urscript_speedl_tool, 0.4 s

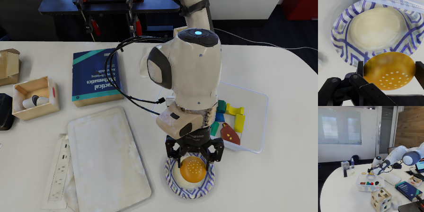R 83 504 69, 6 87 -49, 99 -13 -11, 71. Camera 598, -2 89 45, 100 2 0

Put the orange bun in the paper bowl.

speedl(in_tool([0.048, -0.016, 0.083, 0.01, 0.03, 0.00]), a=5)
rq_move(166)
